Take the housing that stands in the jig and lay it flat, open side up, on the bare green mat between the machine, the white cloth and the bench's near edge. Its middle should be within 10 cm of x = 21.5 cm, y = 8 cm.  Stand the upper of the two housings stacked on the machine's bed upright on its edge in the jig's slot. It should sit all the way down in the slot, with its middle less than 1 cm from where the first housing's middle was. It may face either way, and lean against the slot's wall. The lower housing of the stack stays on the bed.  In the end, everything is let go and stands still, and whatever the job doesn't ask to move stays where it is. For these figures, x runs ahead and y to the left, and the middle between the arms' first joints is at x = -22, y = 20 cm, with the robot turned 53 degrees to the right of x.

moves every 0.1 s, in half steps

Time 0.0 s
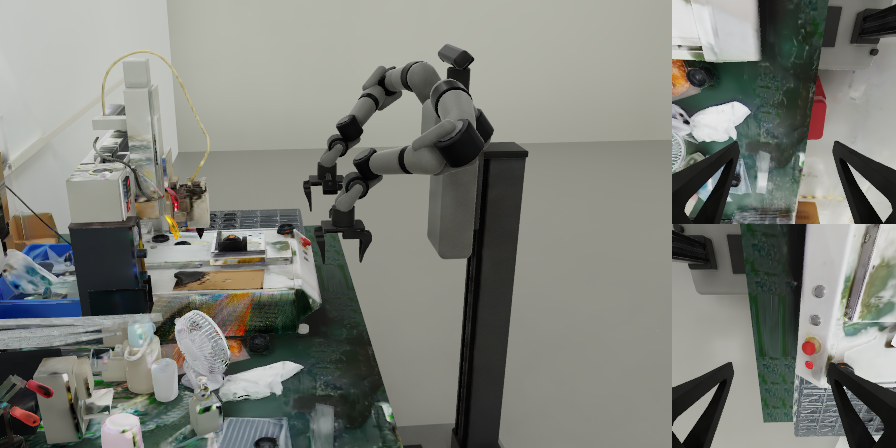C520 R493673744498600500401498489089e542587805 L504675654499600498599502514089e564588607

R494500503500500500479 L485496510498510502460
R481502508500500500479 L472496521496520502460
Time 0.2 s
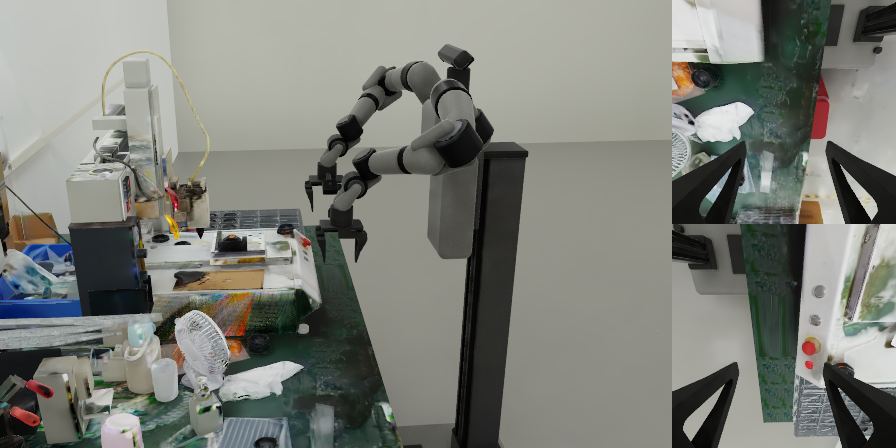C520 R493673745498600500401498489073e542587805 L502675654497600497599503510066e563588607

R471502511500500500489 L447488541494536503460
R460502518 L432486551491546505475
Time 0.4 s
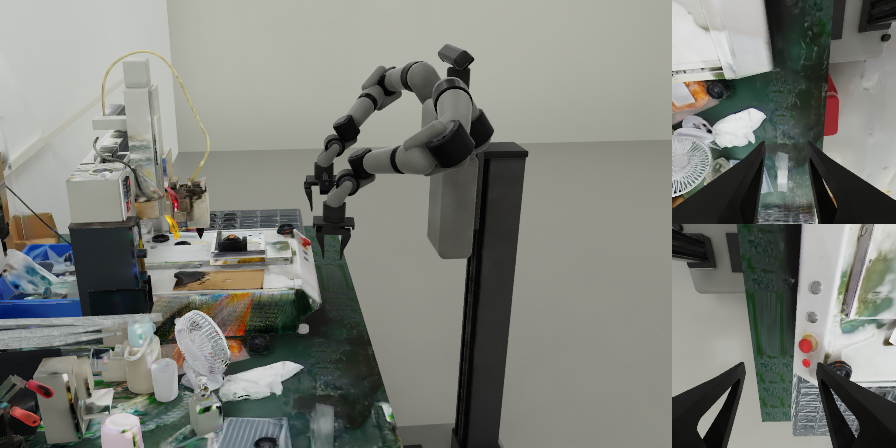C520 R490673746498600500401498489067e542587805 L496674658495600495600505496035e558589609

R460502514e489490491 L423482560489550507491e434492535
R460504514e487490489 L423482558489550507500e436490537
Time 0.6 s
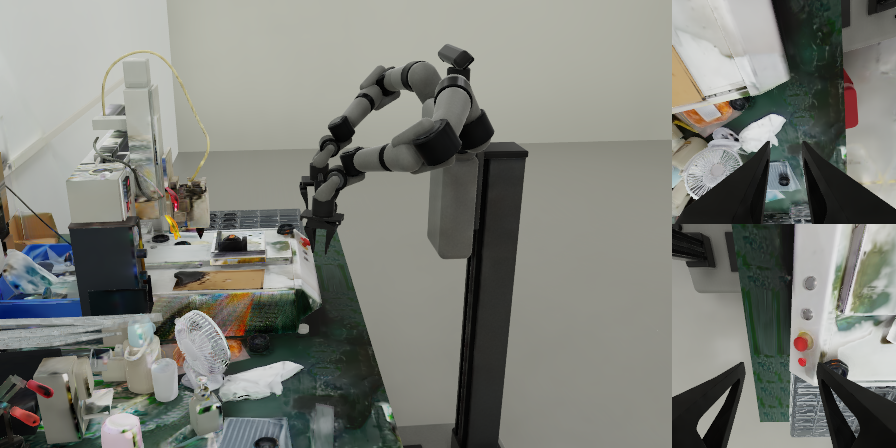C520 R487674748499600500401500490067e541587805 L488672664491599493597507478030e552588612

R456498513500500500500 L421478558489550507500
R457498511 L422480556489550507500
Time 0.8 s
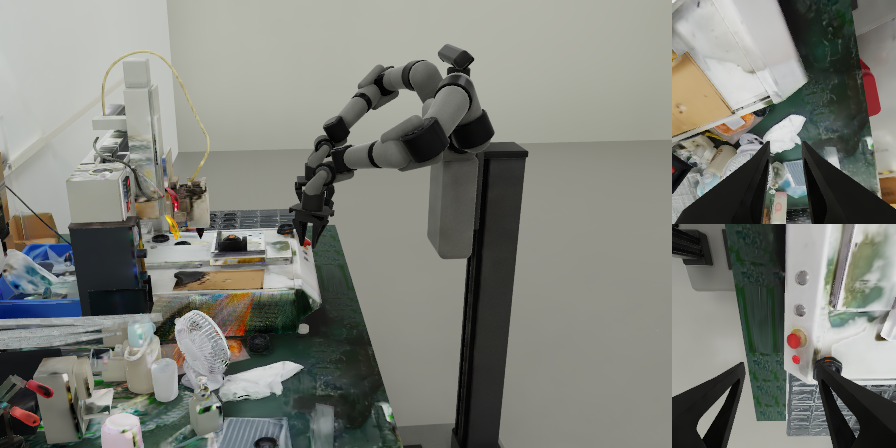C520 R484674749500600500401500489067e539586804 L481671670487599491592508461030e546588616

R458500514 L422480556489548507500
R458502514 L422480556487548509500
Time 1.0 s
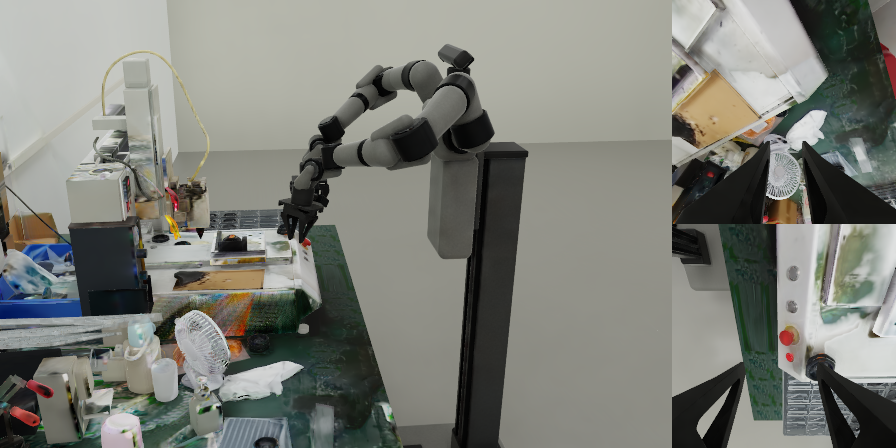C520 R480674750500600500401500489067e538587803 L472669675483598490583509446030e541589619

R458504516 L422480556487548509500
R460504516 L422480556489550507500
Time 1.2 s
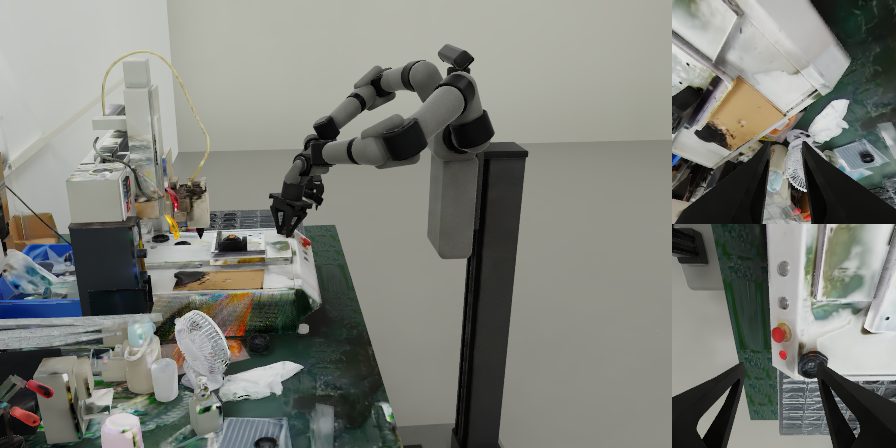C520 R476674752500600500401500489067e537588803 L464667681478597490572509431030e536590624

R460508516 L422480556489548507500
R460508516500500500500 L422482554487548507500
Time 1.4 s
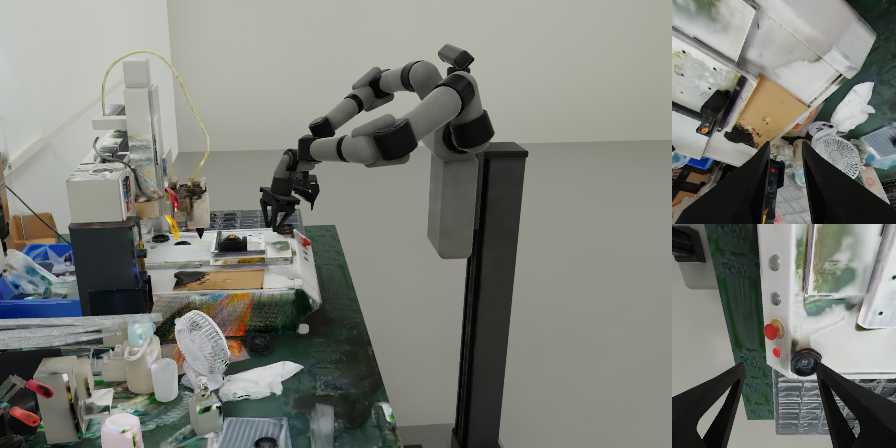C520 R473675753500600500401500490067e536588802 L456665686474596491559508420030e531591628

R462510516 L423482558487550507500
R462512518 L421480560489548507500
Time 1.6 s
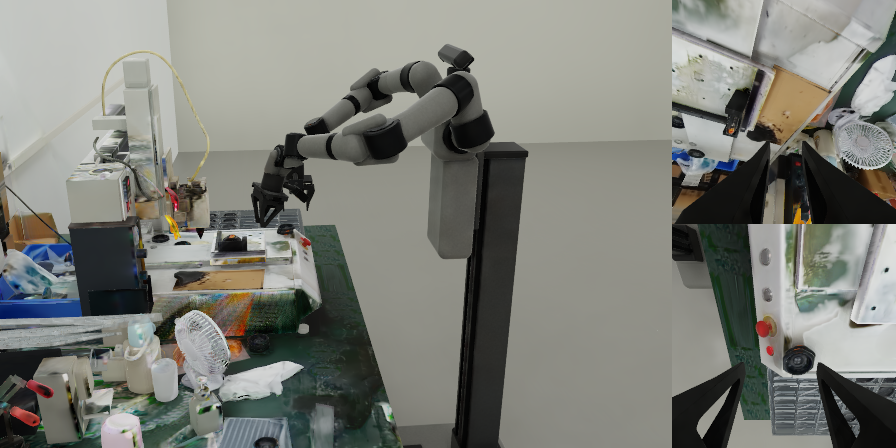C520 R470676754500600499401500490067e535589802 L451664690472595490548505412030e528592633

R464516520 L419484562491548509500
R466518520 L421488566491550509500
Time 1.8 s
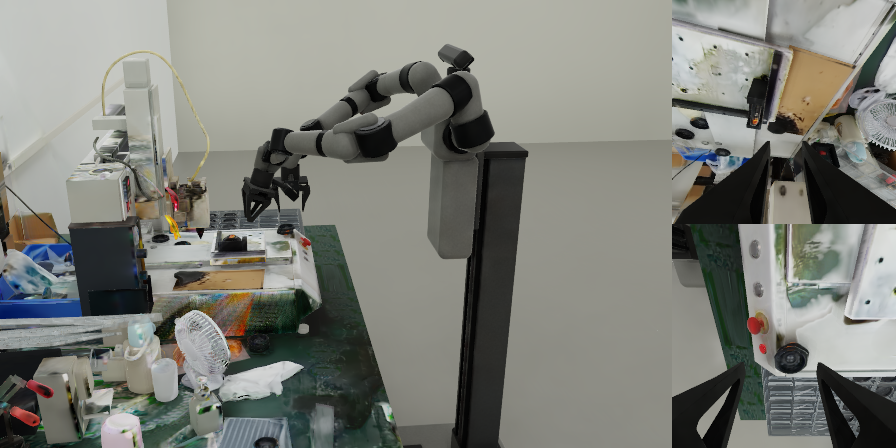C520 R467677756500600499401500489067e534591801 L442662695467594492532503405030e523593640

R474516517 L434506557493540505500
R478514514 L444518550496530504500
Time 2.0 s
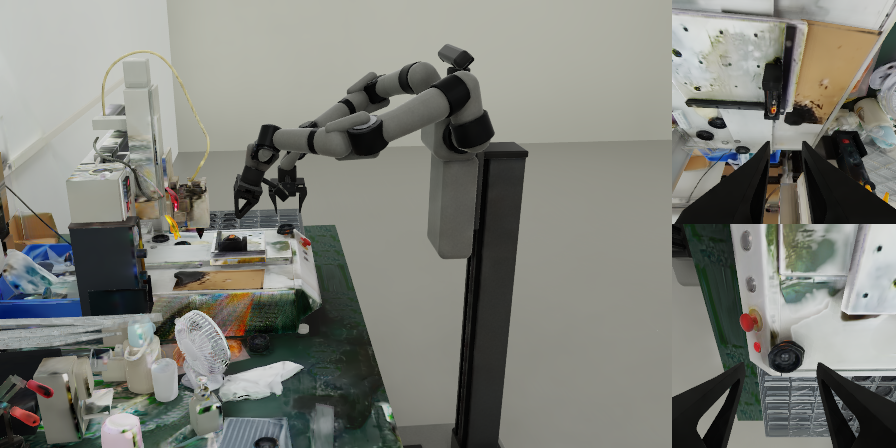C520 R464679758500600499401500489067e533592801 L432661700463593494515500401030e518594651

R483510510 L466532533498518502500
R485508510 L486544521500506500500
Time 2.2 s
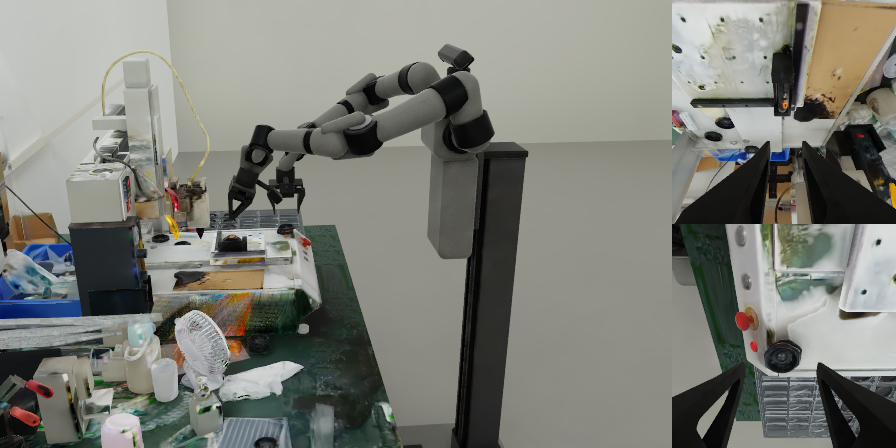C520 R463680758500600499401500489067e533593800 L429664703462592495510499401030e516595657

R489506507 L497538510
R491504507 L496526502
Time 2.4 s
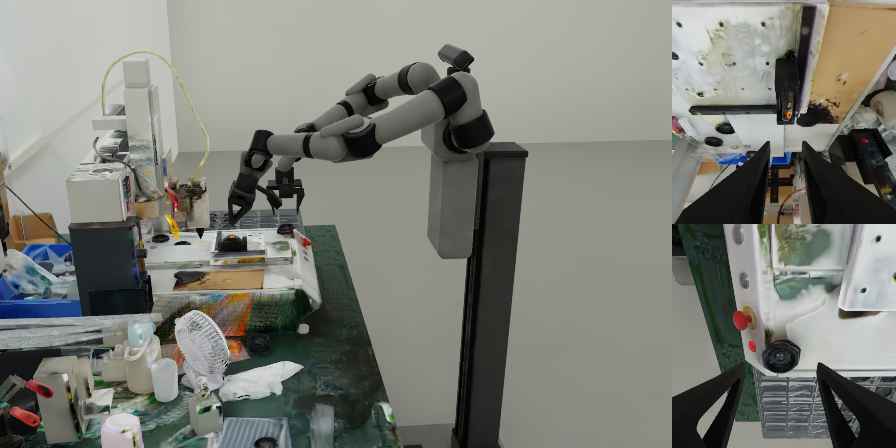C520 R462680759500600499401500489067e532593800 L429667704462592495510499401030e516597658

R493502505 L498512502
R493500505 L502506504
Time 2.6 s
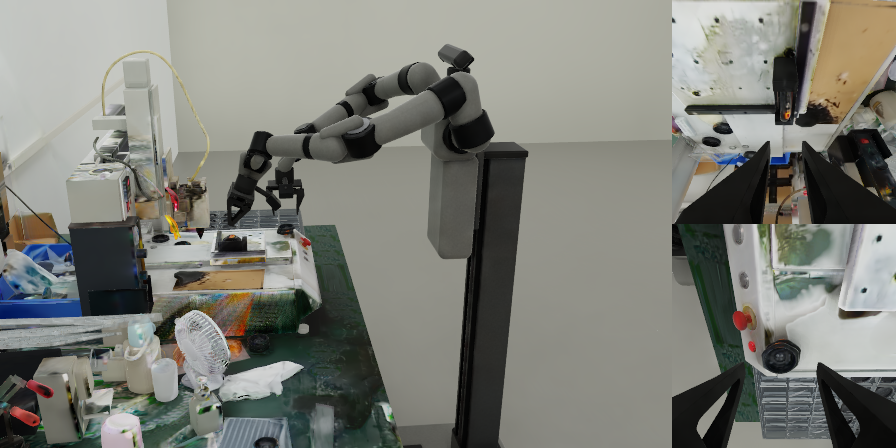C520 R462681759500600499401500489067e532593800 L428668703462592495511499401030e516597659

R493500505 L502504504
R493500505 L502506502
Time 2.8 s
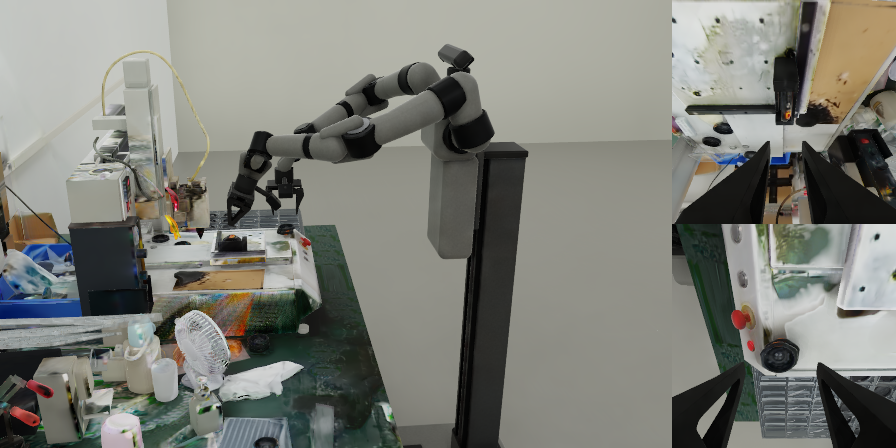C520 R461680759500600500401500489067e532594800 L428668704462592495511499401030e516597659

L502504502
L502506500
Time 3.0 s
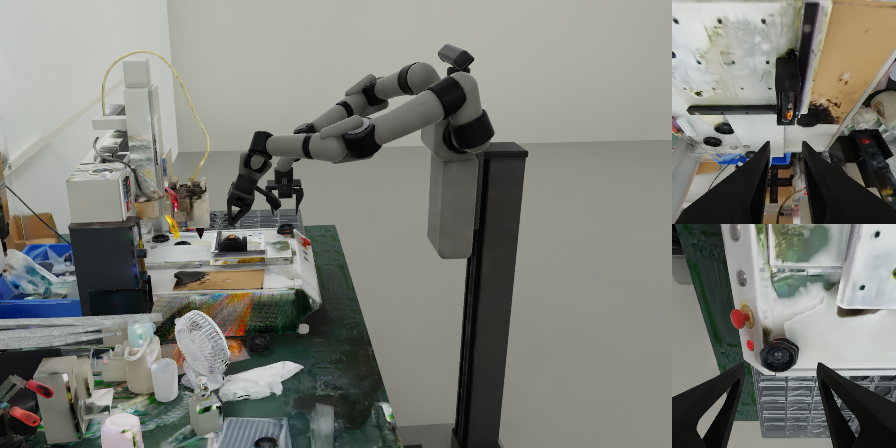C520 R461681759500600500401500489067e532594800 L428668704462592496511500401030e516597659

L502504500
hold
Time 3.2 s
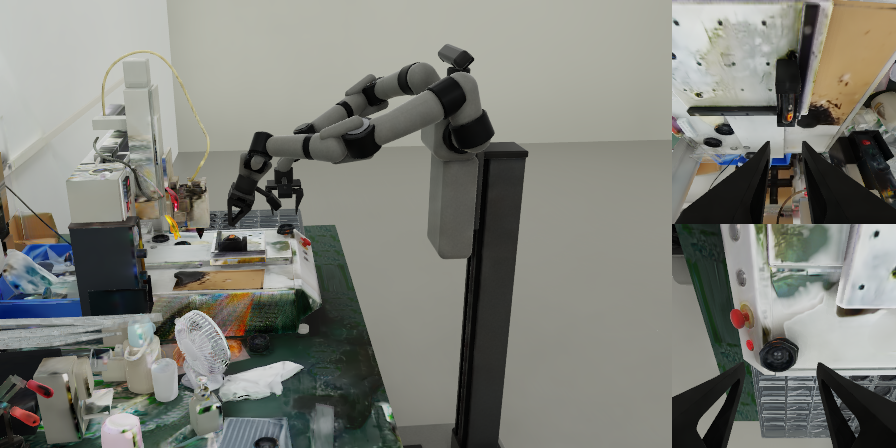C520 R461681759500600500401500489067e532594800 L429668704462592496511500401030e516597659

hold
hold
R501516510 L500512498
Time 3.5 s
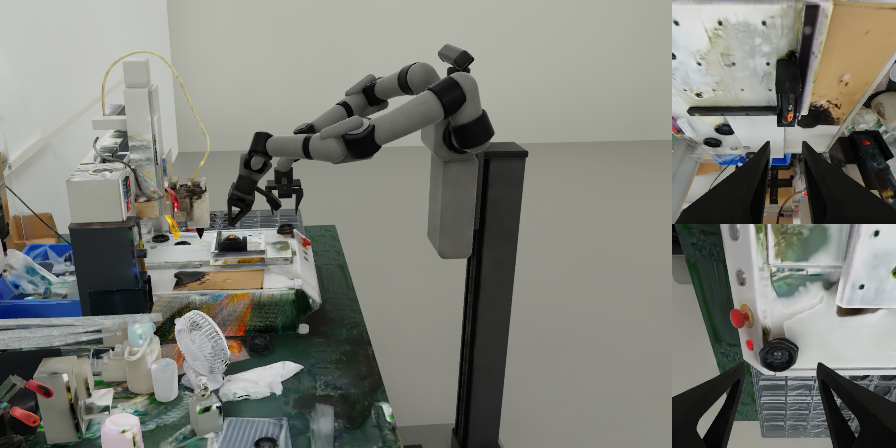C520 R461681759500600500401500489067e532594800 L429668704462592496511500401030e516597659

R502530520 L498524498
R505540531 L498532496
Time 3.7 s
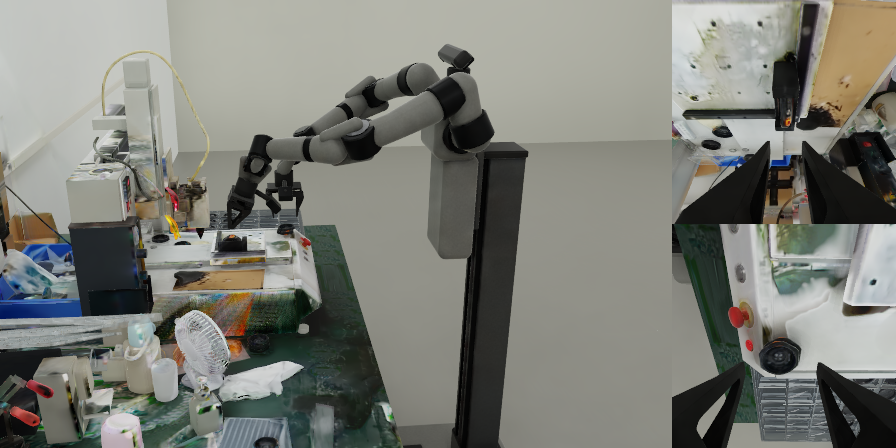C520 R462684761501600499401501489067e532595800 L428671703462592496510500401030e516599659

R503540530 L498530498
R499540526 L496526500
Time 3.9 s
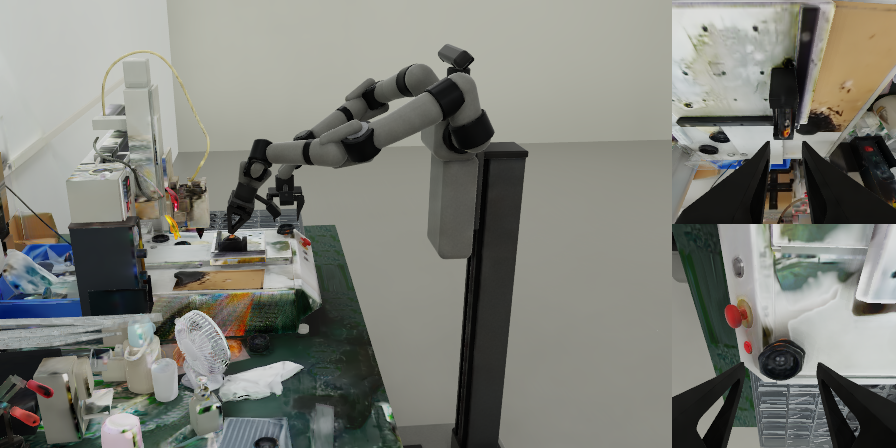C520 R462688763501600499401501488067e532597801 L428674703462592496510499401030e515600660

R499542526 L496526502
R498534516 L498522504
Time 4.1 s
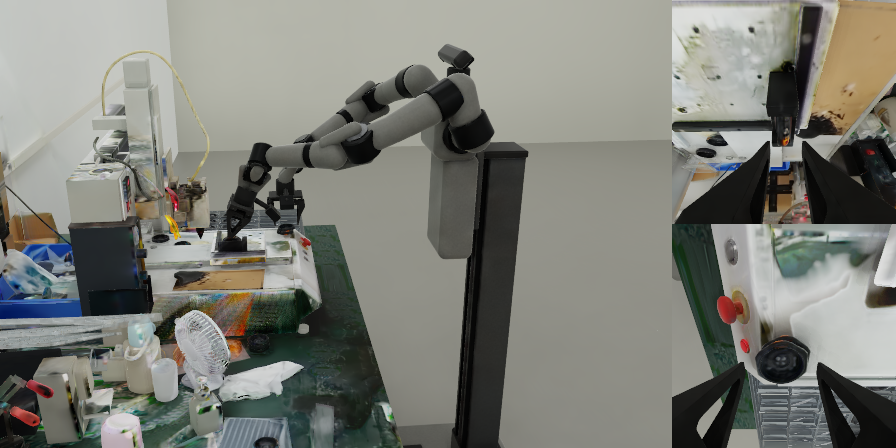C520 R462692766501600500401501489067e533599801 L428677703462592495510499401030e515601661

R499528508 L500518504
R496516500 L498510502
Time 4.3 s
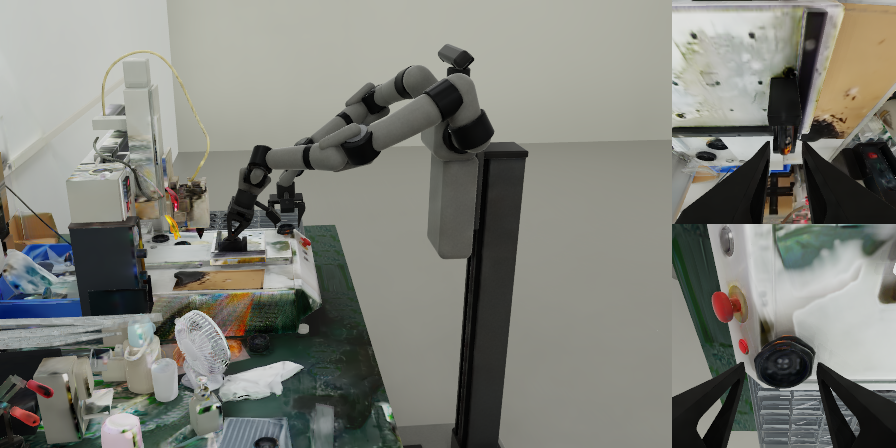C520 R462694767501600500401501490067e533600801 L428678703462593496510499400030e515602662

R496510498 L498506500
R494504499
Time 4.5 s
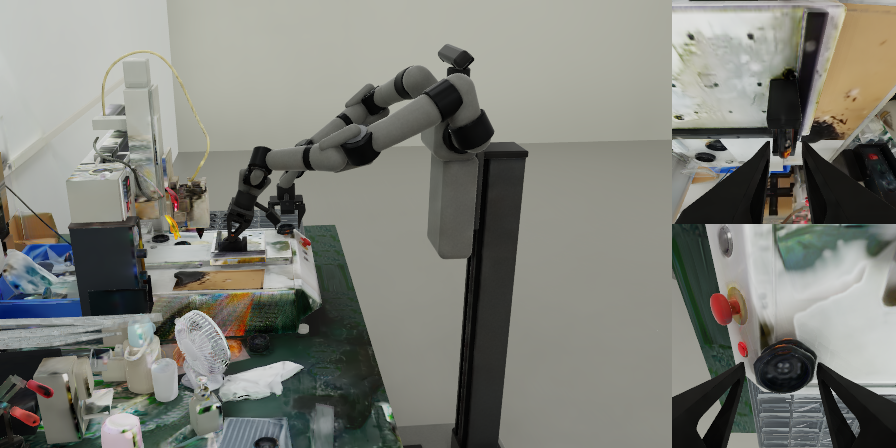C520 R462696767501600500401501489067e532601801 L428679703462593496510499401030e515602662

R494500499
R496498500
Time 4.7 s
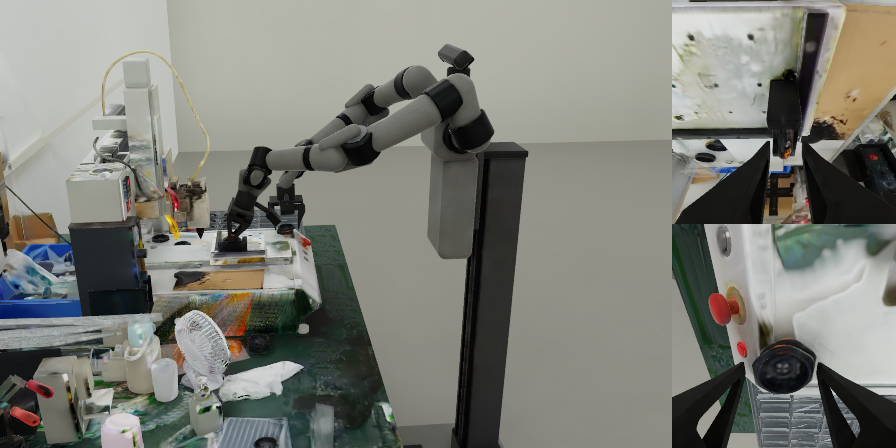C520 R462696767501600500401501489067e532601801 L428679703462593496510499400030e515602662

R496498500
R496498500
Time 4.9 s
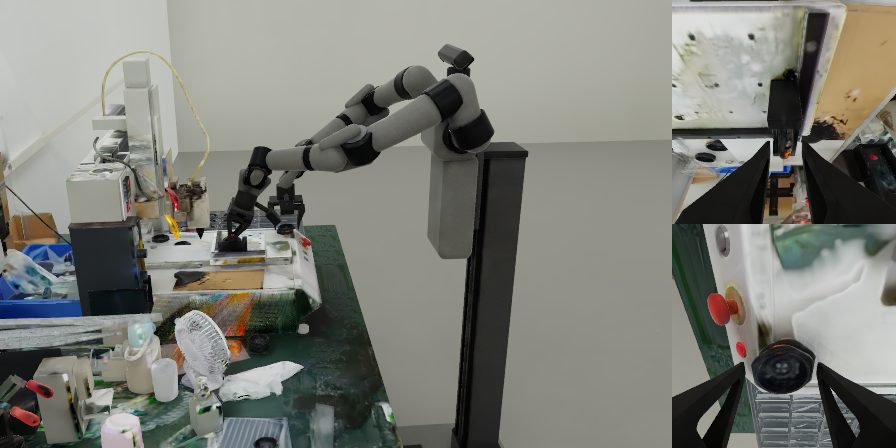C520 R462696767501600500401501489067e532601801 L428679703462593496510500401030e515602662

hold
hold
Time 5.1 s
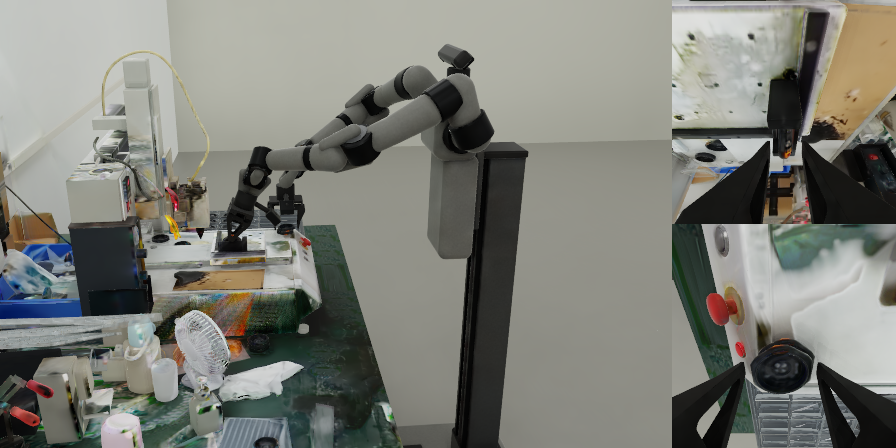C520 R462696767500600500401500489067e532601801 L428679703462593496510499401030e515602662

L498496502
L498494502
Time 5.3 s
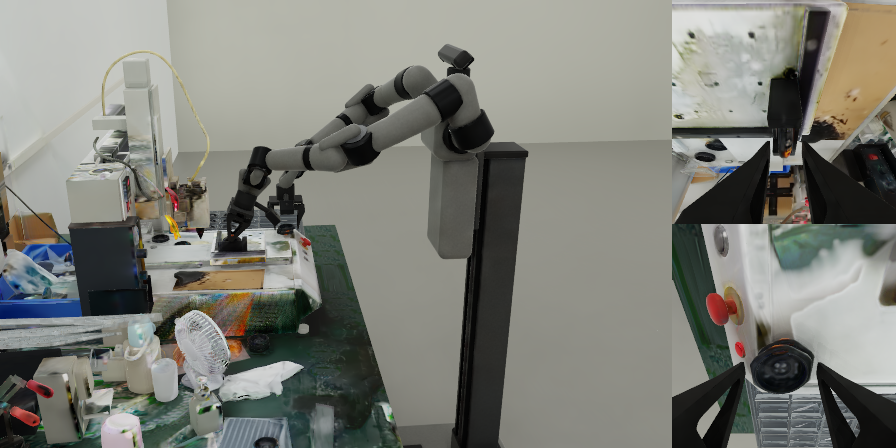C520 R462696767500600500401500489067e532601801 L428679703462593496510500401030e515602663

L500494502
L500494500
L500496502
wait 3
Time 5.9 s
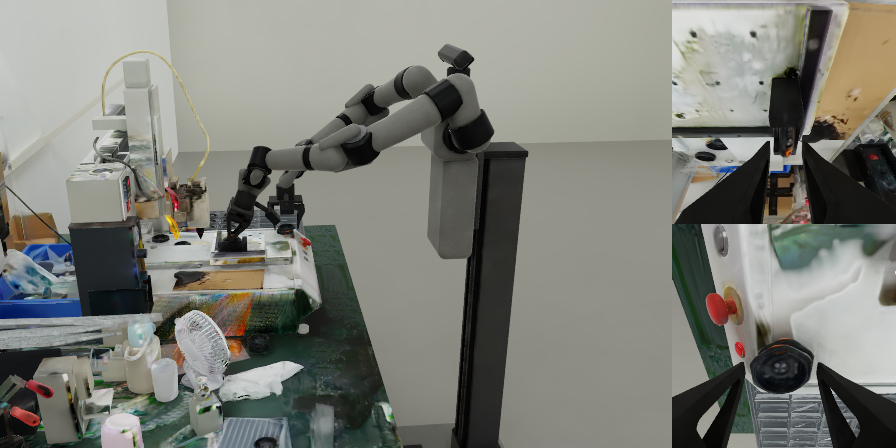C520 R462696767500600500401500489067e532601801 L428679703462593496510500401030e515602663

R500500500500500498476 L500498500500500500470
R500500500500500498476 L500498500500500500470
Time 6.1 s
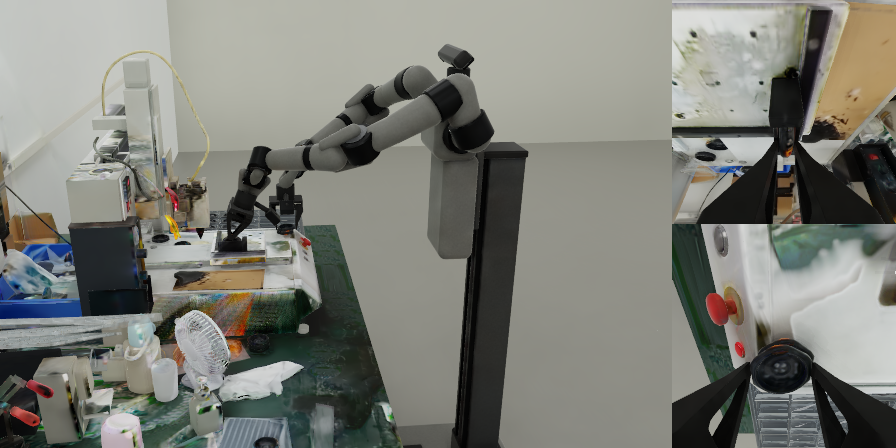C520 R462696767500600500401500489054e532601801 L428679703462593496510500401014e515602663

R500500500500500498487 L500498500500500500484
R502502498500500498492 L500498500500500498490
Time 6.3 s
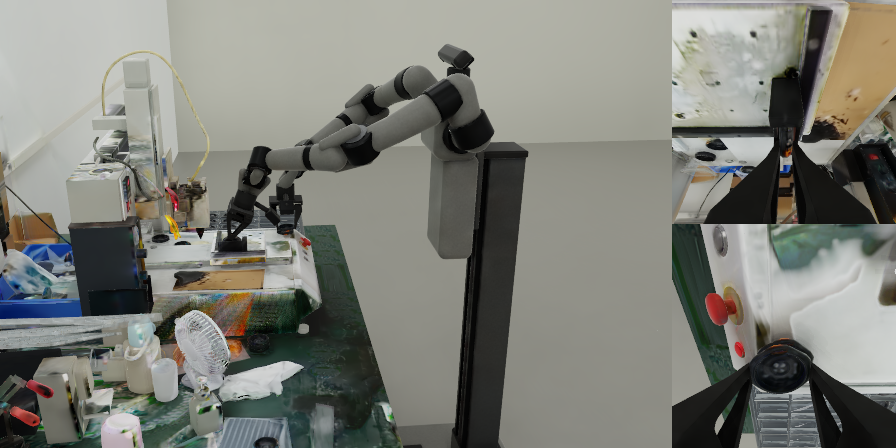C520 R462696767500600500401500490051e532601801 L428679703463593496510500401011e515602663

R502502500500500498492 L500498500500500500490
R502500500500500500492 L500498500500500500490
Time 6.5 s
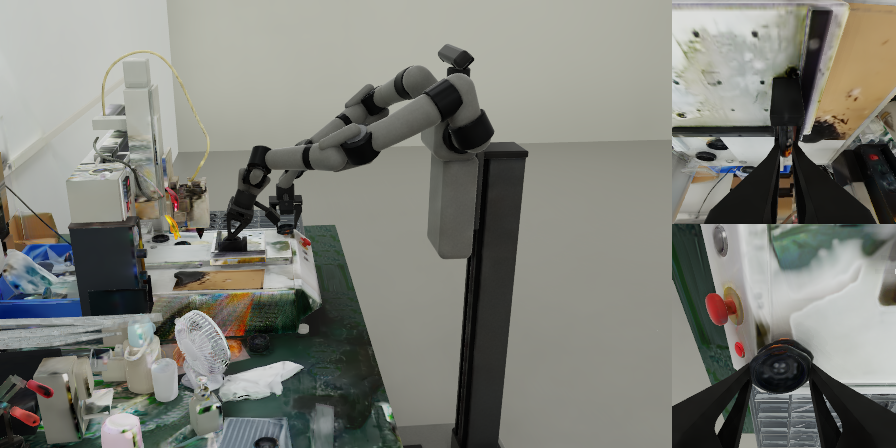C520 R462696767500600500401500490051e532601800 L428678703463593496510500401011e515602663

R500492500 L500490502
R500482502 L500482500
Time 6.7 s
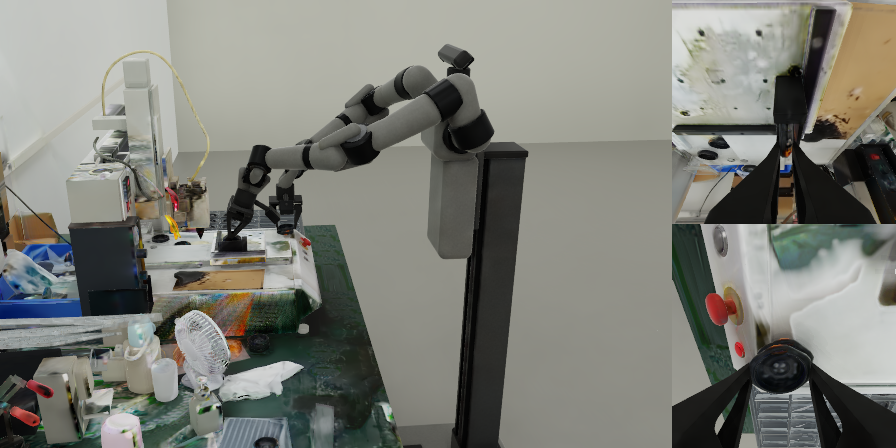C520 R462695767500600500401500489051e532600801 L428677704463593497510501401011e515602663

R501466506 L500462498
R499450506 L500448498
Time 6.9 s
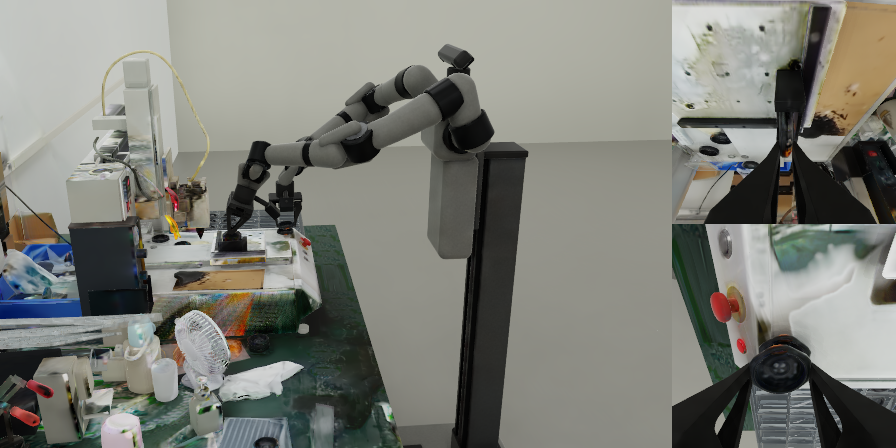C520 R461692767500600500401500489051e533599801 L428673704463593497511501401011e515600662

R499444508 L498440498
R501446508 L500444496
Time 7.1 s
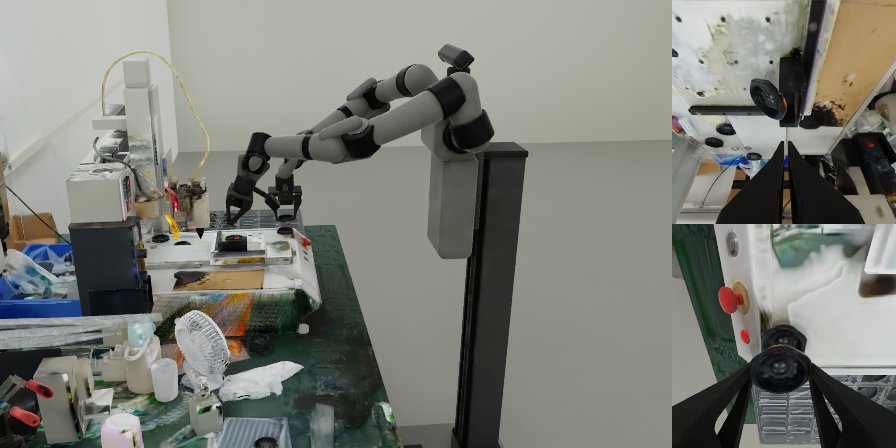C520 R461687767500600500401500489051e534596802 L428668705463593497510501401002e515597661

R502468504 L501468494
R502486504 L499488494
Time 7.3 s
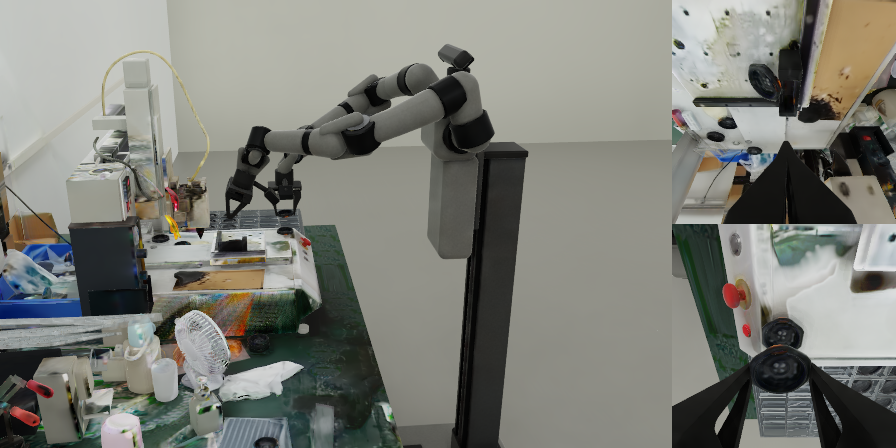C520 R461684768500600500401500489051e534594802 L427664704462593497510501401000e516595660

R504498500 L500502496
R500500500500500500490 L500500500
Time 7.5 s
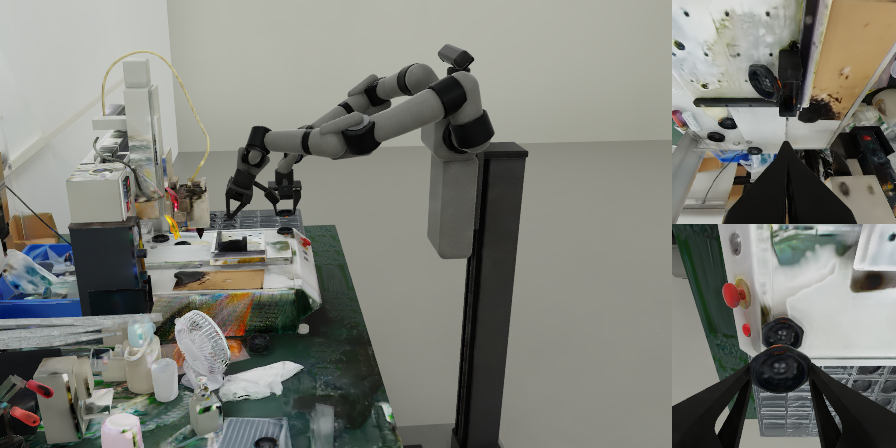C520 R461684768500600500401500489051e534594802 L427664704462593497510501401000e516595660

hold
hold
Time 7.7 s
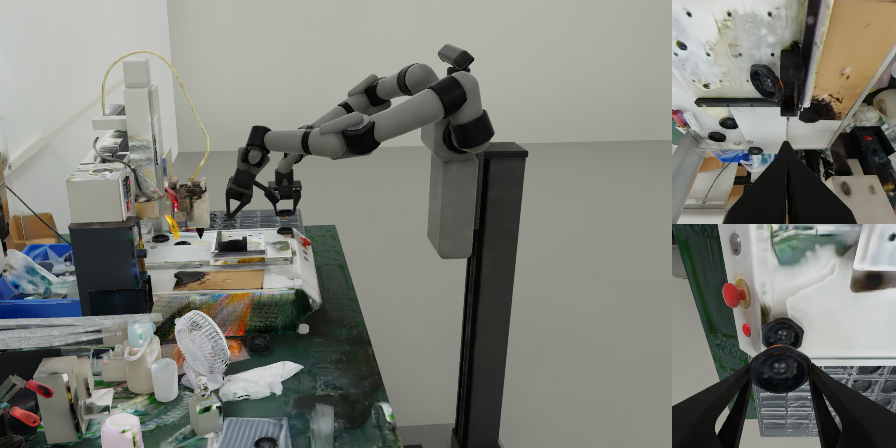C520 R461684768500600500401500489051e534594802 L427664705462593497510501401000e515595660

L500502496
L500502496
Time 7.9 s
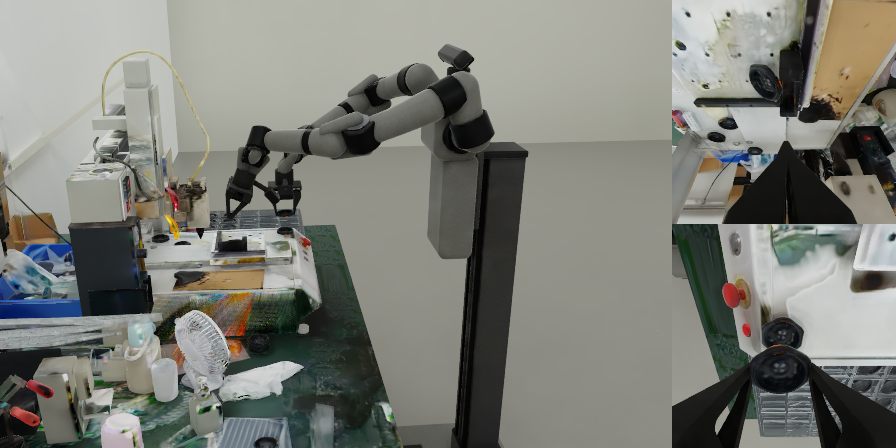C520 R461684768500600500401500489051e534594802 L428664705463593497510501401000e515595660

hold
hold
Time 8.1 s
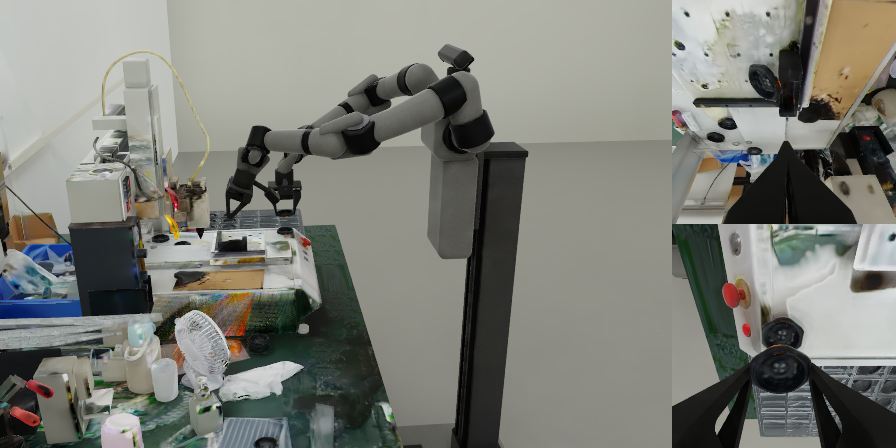C520 R461684768500600500401500489051e534594802 L427664704463593497510501401000e515595660

L500504500504488500540
L502506502508476499540
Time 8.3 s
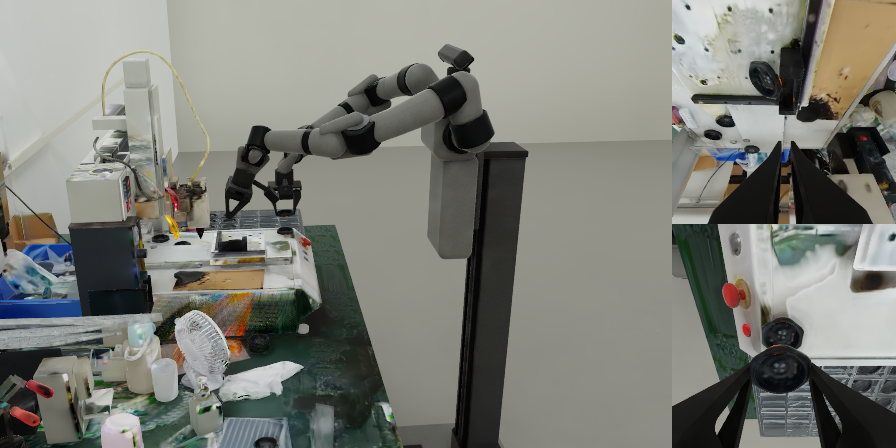C520 R461684768500600500401500489051e534594802 L427663705462593496516502401019e516596660

L505510509514460497540
L511520507517448496535
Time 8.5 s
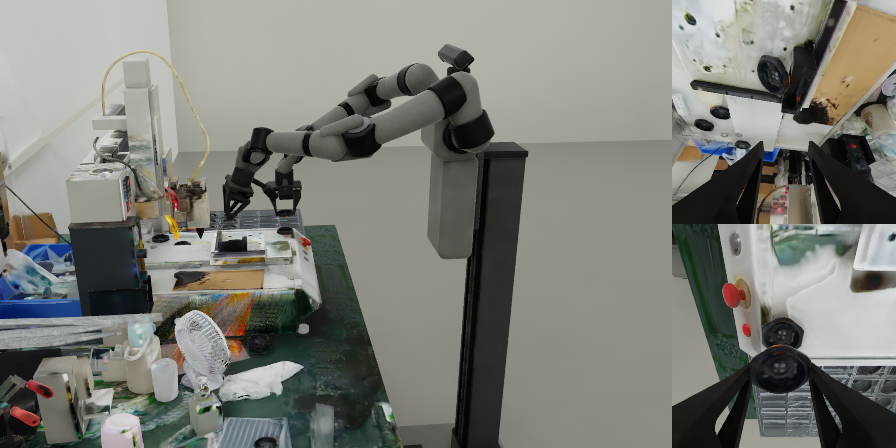C520 R461684768500600500401500489051e534594802 L427664705463593495532508406048e516597658

L513522507519444496522
L511522507519444494510
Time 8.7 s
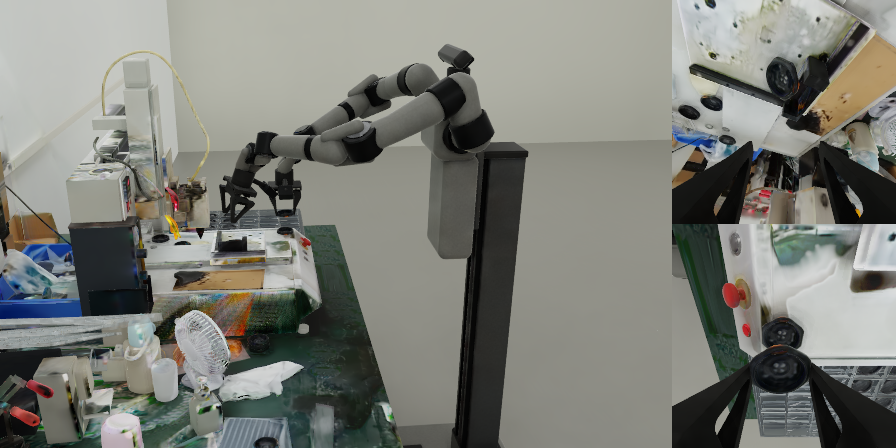C520 R461684768500600500401500489051e534594802 L427665706465594494551514415063e516600656

L511522507519444494500
L513520513519444496500
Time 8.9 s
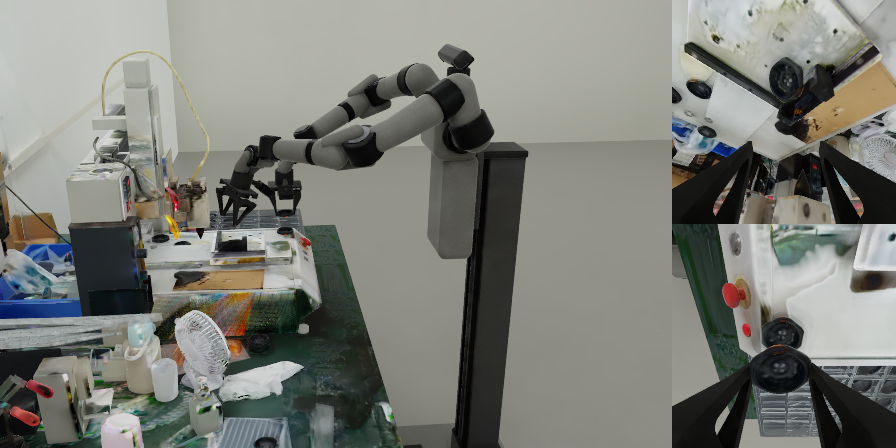C520 R461684768500600500401500489051e534594802 L427666705467594493568518429063e516602656

L514518518519446496500
L514520520519446494500
